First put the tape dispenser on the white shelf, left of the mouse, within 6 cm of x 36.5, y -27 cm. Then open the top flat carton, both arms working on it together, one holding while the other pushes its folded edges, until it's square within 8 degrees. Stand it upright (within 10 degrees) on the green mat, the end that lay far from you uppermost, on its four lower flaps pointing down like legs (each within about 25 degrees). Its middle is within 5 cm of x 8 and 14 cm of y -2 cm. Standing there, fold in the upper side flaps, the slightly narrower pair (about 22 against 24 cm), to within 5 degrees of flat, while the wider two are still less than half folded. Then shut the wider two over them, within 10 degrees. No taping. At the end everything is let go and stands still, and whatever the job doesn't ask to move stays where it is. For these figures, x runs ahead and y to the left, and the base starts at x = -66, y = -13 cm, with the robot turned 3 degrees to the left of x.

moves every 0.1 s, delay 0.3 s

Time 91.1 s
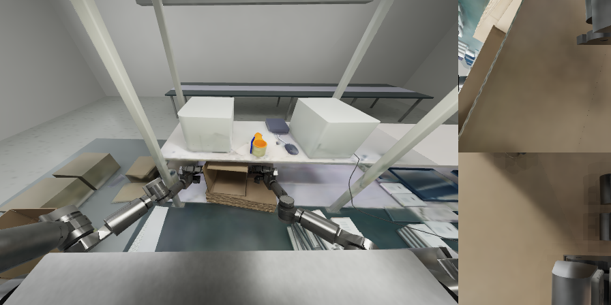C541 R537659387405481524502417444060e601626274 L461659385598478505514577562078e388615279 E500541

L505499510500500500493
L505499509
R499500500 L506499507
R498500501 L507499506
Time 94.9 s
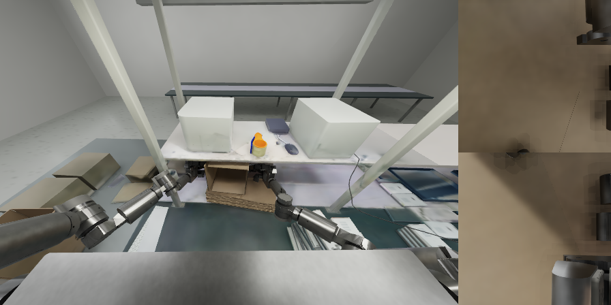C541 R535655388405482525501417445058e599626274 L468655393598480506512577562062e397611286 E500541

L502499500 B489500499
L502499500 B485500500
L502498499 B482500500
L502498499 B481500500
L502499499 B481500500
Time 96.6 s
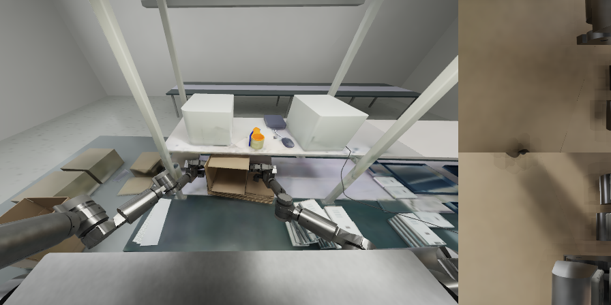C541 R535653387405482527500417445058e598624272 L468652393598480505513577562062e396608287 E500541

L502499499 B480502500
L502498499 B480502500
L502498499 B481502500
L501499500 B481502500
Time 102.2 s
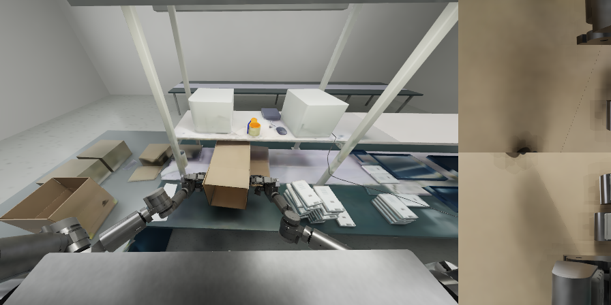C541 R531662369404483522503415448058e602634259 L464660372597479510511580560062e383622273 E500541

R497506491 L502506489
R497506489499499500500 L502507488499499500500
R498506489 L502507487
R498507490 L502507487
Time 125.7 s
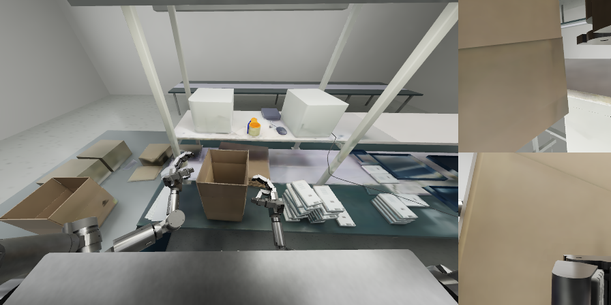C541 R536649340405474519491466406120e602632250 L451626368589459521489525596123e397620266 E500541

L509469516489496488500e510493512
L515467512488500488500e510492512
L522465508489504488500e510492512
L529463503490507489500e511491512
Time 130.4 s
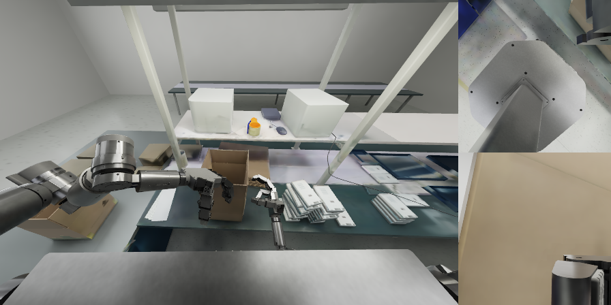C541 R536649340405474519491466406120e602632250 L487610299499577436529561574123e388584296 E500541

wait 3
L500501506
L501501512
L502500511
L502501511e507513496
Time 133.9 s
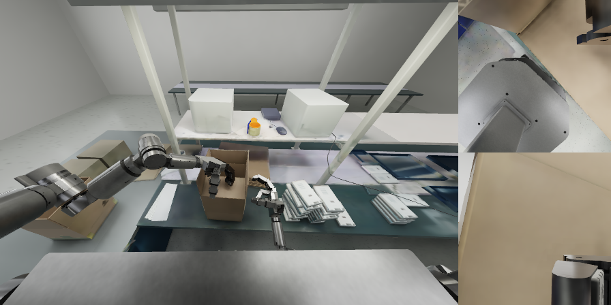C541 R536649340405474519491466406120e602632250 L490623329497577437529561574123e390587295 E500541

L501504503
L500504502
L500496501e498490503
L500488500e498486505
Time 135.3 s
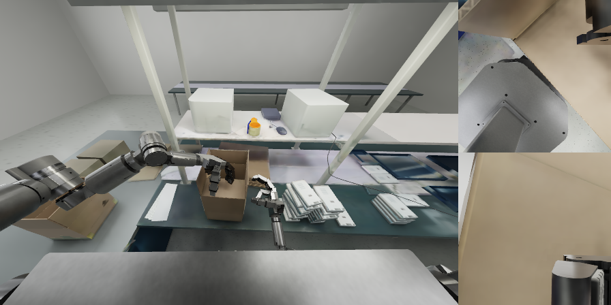C541 R536649340405474519491466406120e602632250 L490621331498577436528561574123e388581296 E500541

L452435523506481491500e468492493
L447436521508480492500e467490491
L448444517509481494500e470490491
L456458511509485496500e476492491
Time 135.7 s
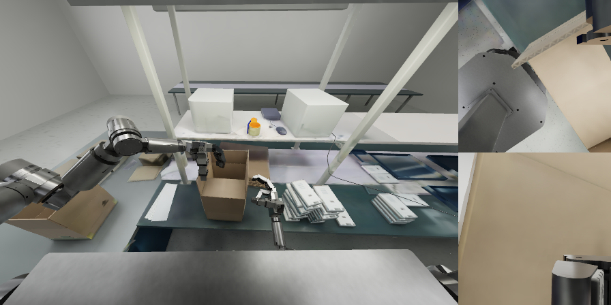C541 R536649340405474519491466406120e602632250 L478599337519579441521555581123e379579295 E500541

L472476506506491497500e484495494
L489492503502496499500e494498497
L498499501
hold
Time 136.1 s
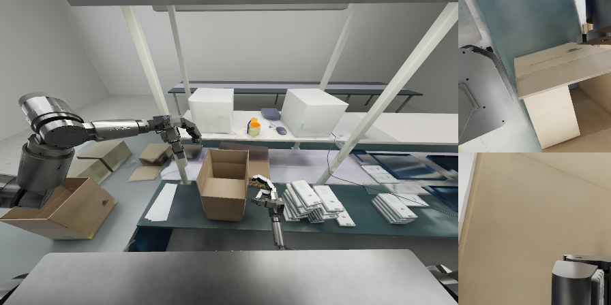C541 R536649340405474519491466406120e602632250 L458578343539582459504543590123e368575291 E500541

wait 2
L498520502495501501500e498505497
L490566505483502504500e492516489
L481600503475501505500e489522483
L482582498480500503500e490518485
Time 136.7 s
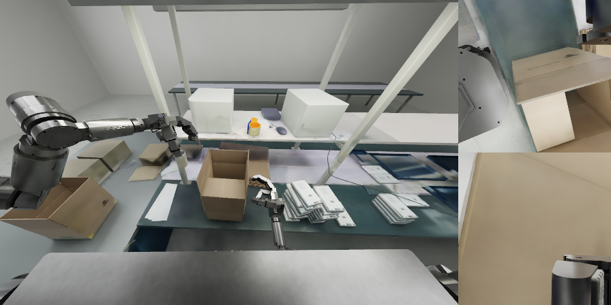C541 R536649340405474519491466406120e602632250 L456578344540582459502544590123e366576290 E500541

L492535498491500501500e496507494
L499505500
hold
hold
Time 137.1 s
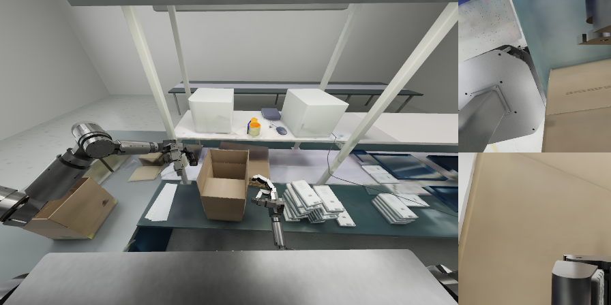C541 R536649340405474519491466406120e602632250 L450610345535569437500567574123e363583285 E500541

hold
R500498502e500500501
R501494507501502499500e499499503
R503488513502505499500e497499505
R505482518502507499500e497498507
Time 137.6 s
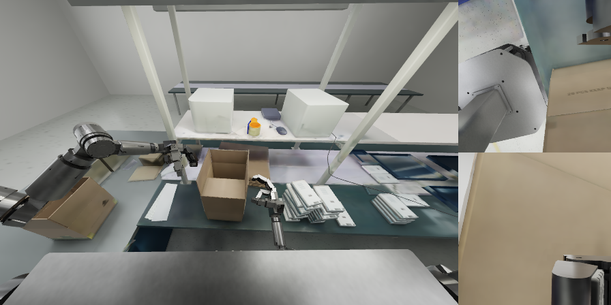C541 R536649340405473519491466406120e602632250 L450611345535569437500567574124e363583284 E500541

R507477523501509498500e497497509
R509472527501510498500e495497511
R510469530501511499500e493496513
R511468531500513499500e491494516
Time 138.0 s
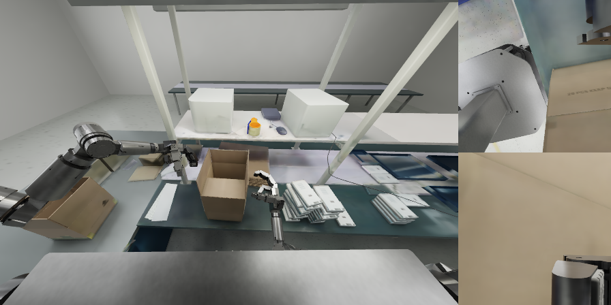C541 R538644346406476526482468407120e600631253 L450611345535569437500567574124e363583284 E500541

R512466531498513499500e492494517
R513466530496512499500e492493517
R512468529494512500500e491492517
R510469527493511501500e489491518
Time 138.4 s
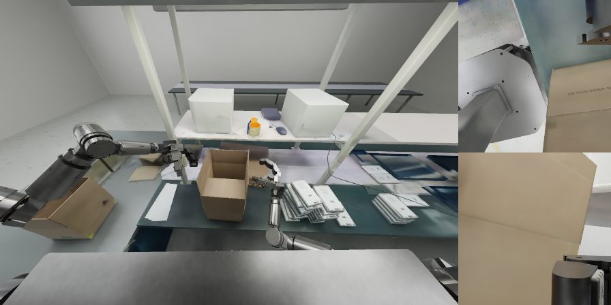C541 R542631359412480543464469412120e597629259 L450611345535569437500567574124e363583284 E500541

R507471523491509501500e490490518
R504474520489507501500e491489518
R500476517488504501500e490488518
R495479513487502501500e490488518
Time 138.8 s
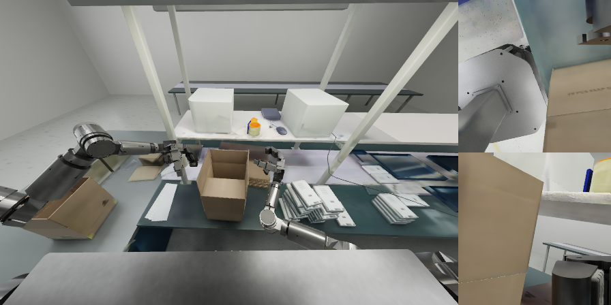C541 R547618372421487559449461423120e593625266 L450611345535569437500567574124e363583284 E500541

R490481509486499500500e490487517
R486483505486497500500e490487516
R482484501487495500500e490486515
R479485498488492499500e491487514
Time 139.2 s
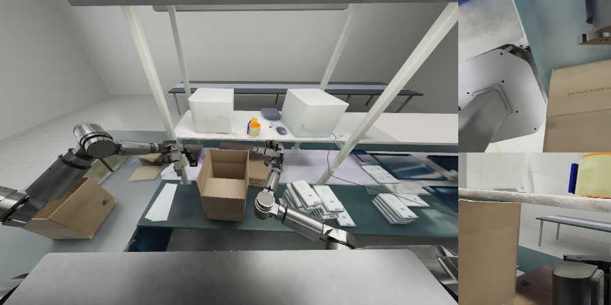C541 R546608378424500565445448435120e589620274 L450611345535569437500567574124e363583284 E500541

R477486495489491498500e492487513
R476487492490491498500e492487512
R477488490491490498500e492488510
R479489489492490497500e494490508
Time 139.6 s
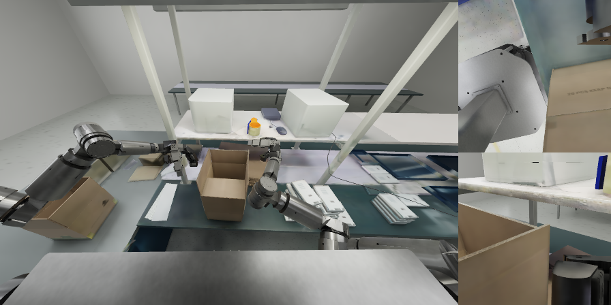C541 R538602378418515556448437442120e585615280 L450611345535569437500567574124e363583284 E500541

R482490489494491497500e494491507
R485492491496493498500e496493505
R489495493497495499500e497495504
R494497496498497499500e498497502
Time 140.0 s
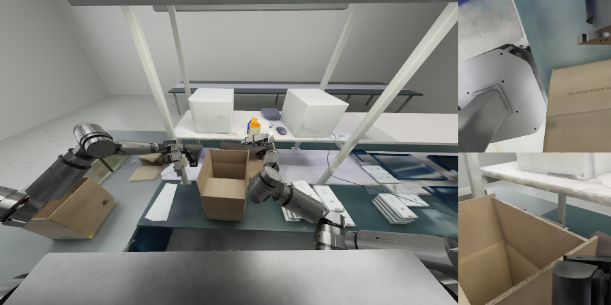C541 R528598374412526541454432443120e582610284 L450611345535569437500567574124e363583284 E500541

R498499499e499499501
hold
hold
hold
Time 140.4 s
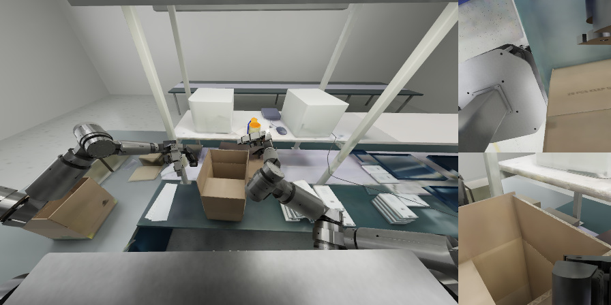C541 R524596371411529534456431443120e581608285 L450611345535569437500567574124e363583284 E500541

hold
R498500500500499499500e500499501
R492503502498496496500e499495504
R484506505496492491500e498489509
R478507506496488486500e497483513
R476508507495485483500e496479515
R475509507494483482500e495475516
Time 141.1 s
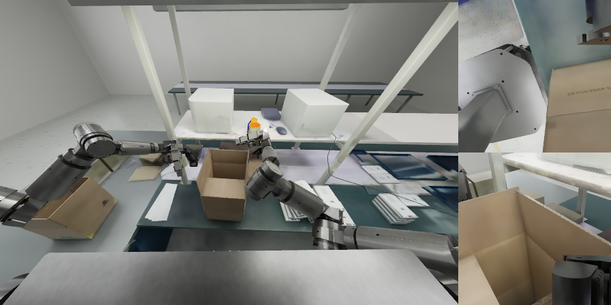C541 R521597372411535529455432442120e580606287 L450611345535569437500567574124e363583284 E500541

R477509506493482480500e494471517
R480508506493482480500e493467517
R483505505493481481500e493464516
R488502504493481481500e493463514
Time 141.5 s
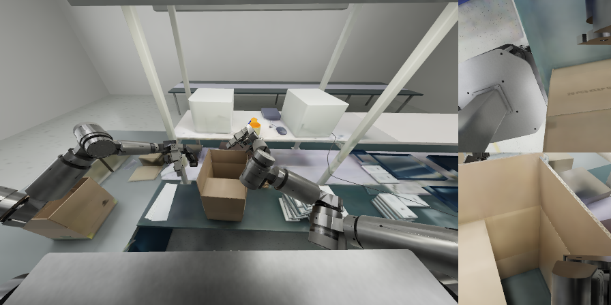C541 R511602374420560504451440436120e579597293 L450611345535569437500567574124e363583284 E500541

R492498503494482483500e493462511
R494494502495483485500e493464509
R496492502495485487500e493465506
R498490502496487490500e494468504
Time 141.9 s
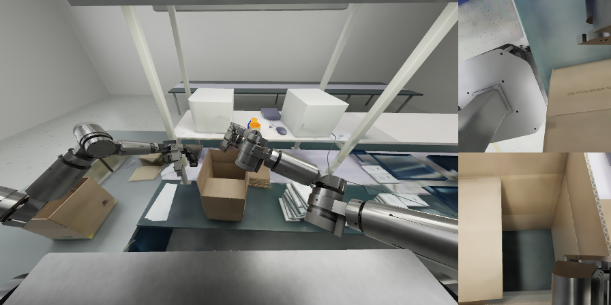C541 R505604376446581476454448428120e576582300 L450611345535569437500567574124e363583284 E500541

R500489502497489493500e496473502
R500490501498491495500e497478501
R499491501499494496500e497484500
R499495500500497498500e497490499
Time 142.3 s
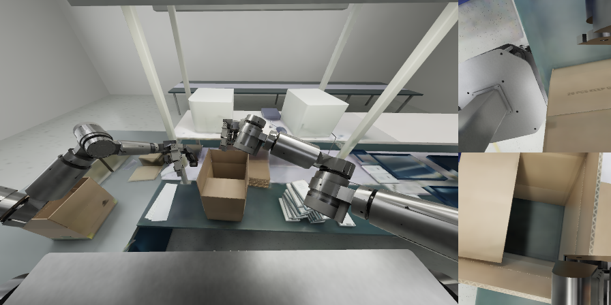C541 R505601377469587461461451422120e573568302 L450611345535569437500567574124e363583284 E500541

R499498500e500497500
hold
hold
hold
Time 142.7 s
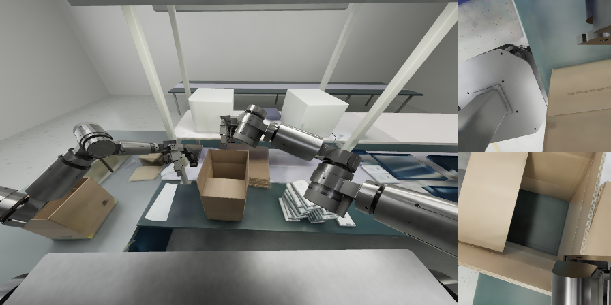C541 R504598377476588458465452419120e572562302 L450611345535569437500567574124e363583284 E500541

hold
R501506499
R500512498
R500511499
R500511499
R500513499e496514496
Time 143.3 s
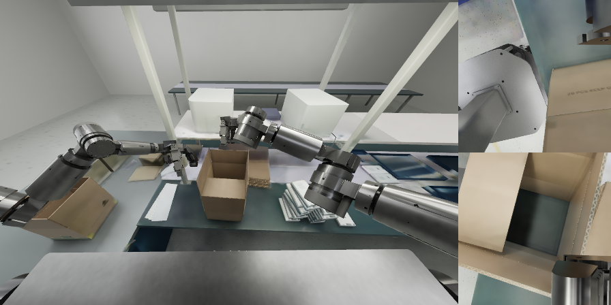C541 R504600377477588458466452419120e573563302 L450611345535569437500567574124e363583284 E500541

R501512499e495514496
R500512498
R499512497
R500510498
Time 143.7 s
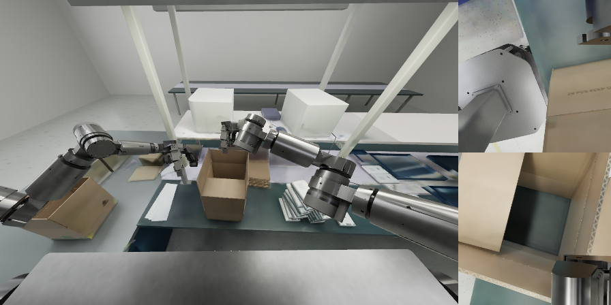C541 R504605377476588458465452420120e573568302 L450611345535569437500567574124e363583284 E500541

R500507494
R499507490
R499505494e496511495
R499503493e494511494
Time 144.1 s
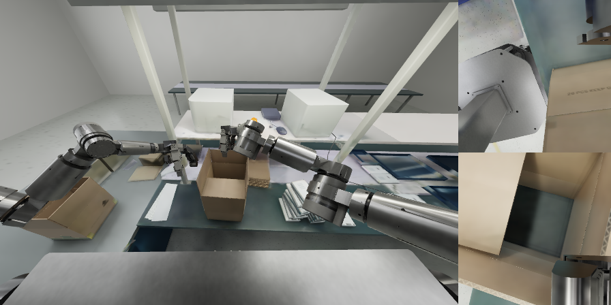C541 R504609375477588458466452419121e573572301 L450611345535569437500567574124e363583284 E500541

R498502487
R499501489
R499502490
R498503488
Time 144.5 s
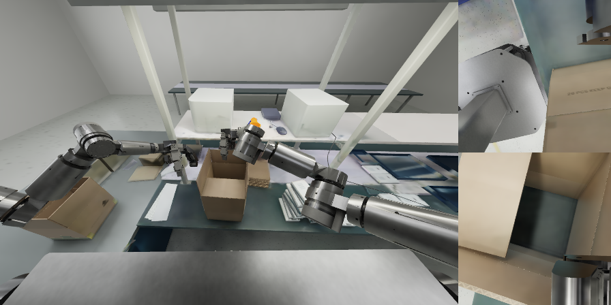C541 R503611371476588458465452420121e573577300 L450611345535569437500567574124e363583284 E500541

R498503489
R498504489e494511493
R498505488e493513491
R498505490
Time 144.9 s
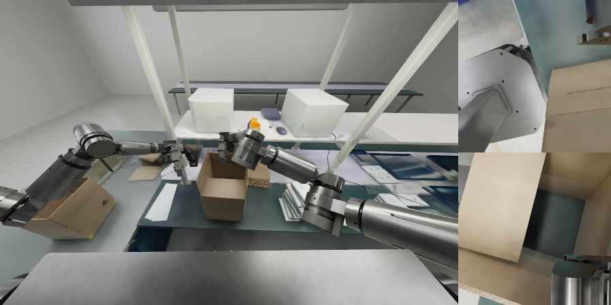C541 R502612366477588458466452419121e573582298 L450611345535569437500567574124e363583284 E500541

R497505491
R497507490
R498506491
R497507492
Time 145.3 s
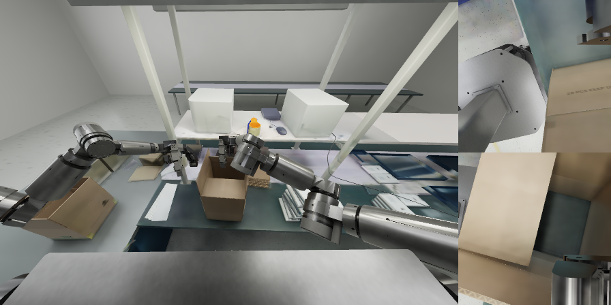C541 R502614362477588458465452419121e572586296 L450611345535569437500567574124e363583284 E500541

R497508491e492511490
R498507492e492511490
R496507492
R496509491
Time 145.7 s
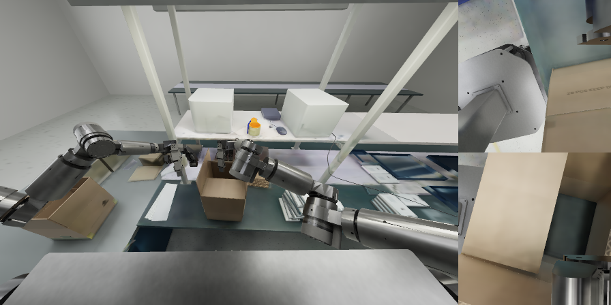C541 R501617358477588458465452419121e571590294 L450611345535569437500567574124e363583284 E500541

R498507494
R498506495
R496508493e493508491
R498506495e493507491
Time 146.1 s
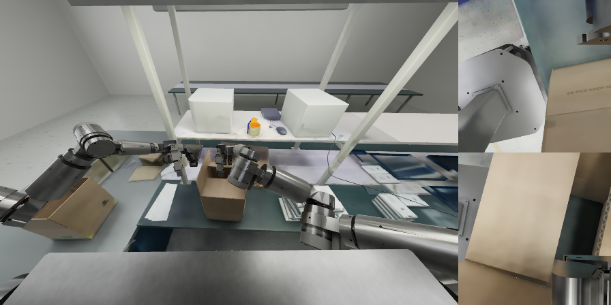C541 R500620354477588458465452419121e569594291 L450611345535569437500567574124e363583284 E500541

R497506496
R497507496
R498505497
R498505497
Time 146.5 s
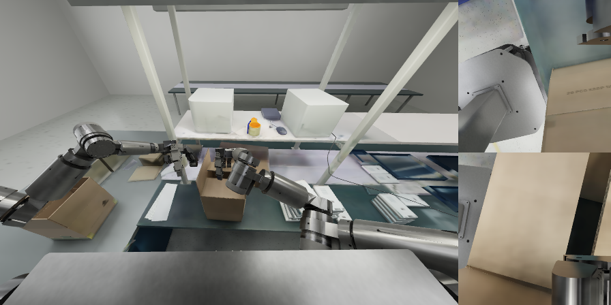C541 R499623352477588458465452419121e568597288 L450611345535569437500567574124e363583284 E500541

R498506496
R498506497e494505492
R498505498e494505492
R497505497
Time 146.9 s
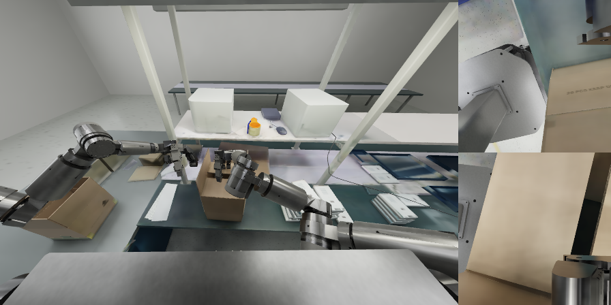C541 R498625351477588458465452419122e568598287 L450611345535569437500567574124e363583284 E500541

R498505497
R499504497
R499496499
R500489501
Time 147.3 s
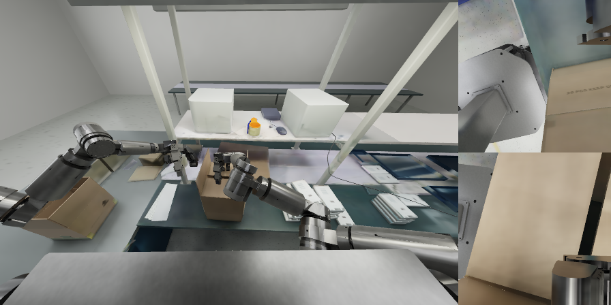C541 R497628349477588458465452419122e567600285 L450611345535569437500567574124e363583284 E500541

R500486501
R500490501
R500496500
hold
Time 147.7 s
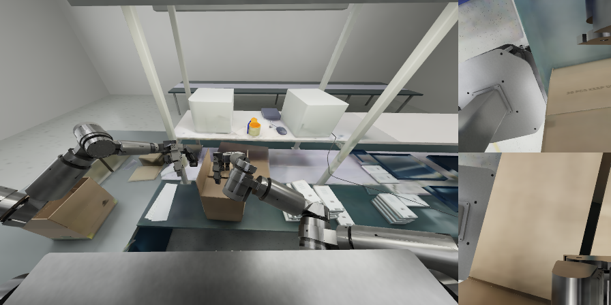C541 R496626349477588458465452419122e566599285 L450611345535569437500567574124e363583284 E500541

hold
hold
R504495503e502498503
R517483509503502499500e510497509
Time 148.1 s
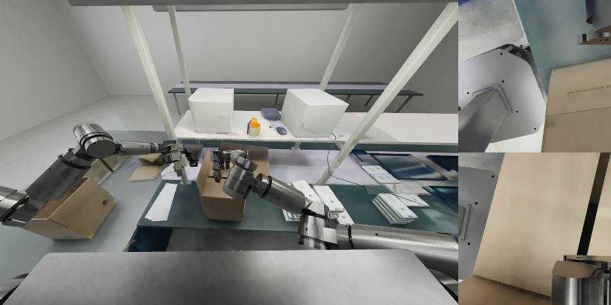C541 R496624349476588458465452419122e566598286 L450611345535569437500567574124e363583284 E500541

R532468515508504499500e520496516
R546457518510506499500e529494521
R554449516511506498500e534489524
R556446510512505498500e537485524
R554449504511505498500e538483522
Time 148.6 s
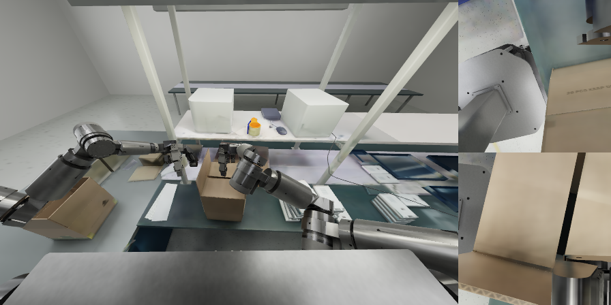C541 R506613354475591466462458418122e572597290 L450611345535569437500567574124e363583284 E500541

R548456499509504498500e534482518
R538466496507502499500e527486512
R523481496504501499500e517492507
R509493499e506496503
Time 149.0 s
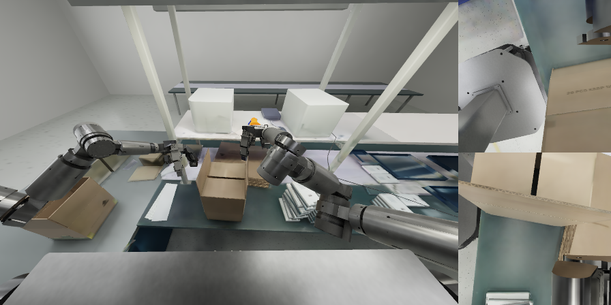C541 R529591357475595483454473415122e586591299 L450611345535569437500567574124e363583284 E500541

R502499500
hold
hold
hold
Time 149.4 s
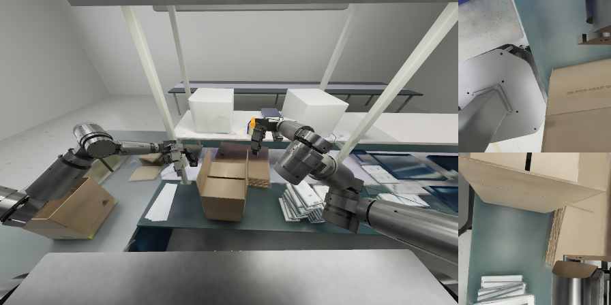C541 R537584356476597489453478414122e593588302 L450611345535569437500567574124e363583284 E500541

R501511497497498503500e507507498
R505537487489494509500e527524491
R511559472481491515500e547538481
R514562457477490518500e556541472
R514549452479492517500e552534470
R509528464487495511500e535520477
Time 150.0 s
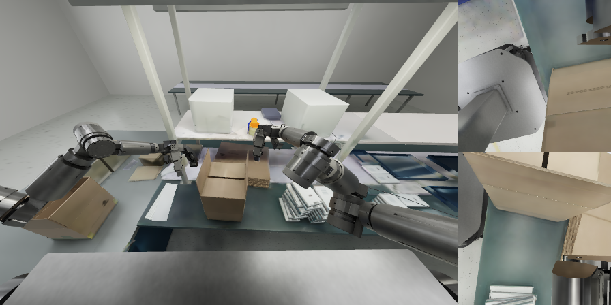C541 R539594352468592476461464415122e600594300 L450611345535569437500567574124e363583284 E500541

R504510486495498504500e514507491
R501502498
hold
hold
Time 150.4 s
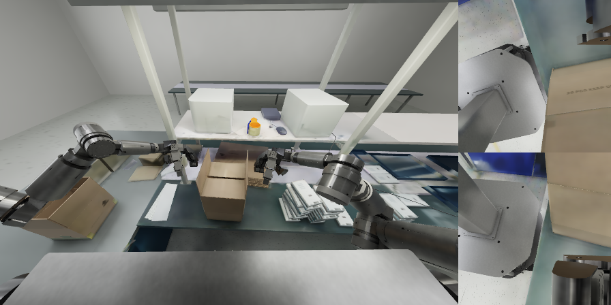C541 R544612336455575451479438425122e618606290 L450611345535569437500567574124e363583285 E500541

hold
R494499501 L505500498
R488499501 L511500497
R488500501 L510500498
R489500502500498499500e479507498 L510500499501501501500
